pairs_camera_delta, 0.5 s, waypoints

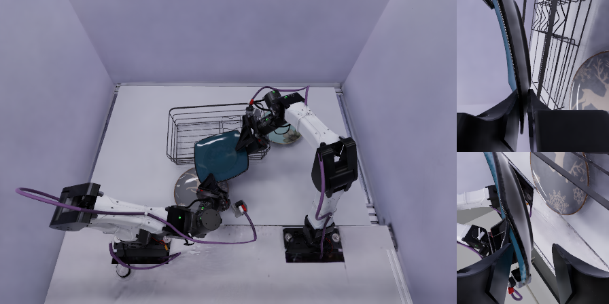R 48 -11 879, -79 46 40, 58 34 74, 45. L -53 89 844, 38 -70 61, 17 70 70, 7. Camera 962, 0 -49 -87

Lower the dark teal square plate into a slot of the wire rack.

R: position x=+0 y=-2 z=-7 rotation rx=+0.6 ry=-0.8 rz=+0.4 grip=-5 | L: grip=-7
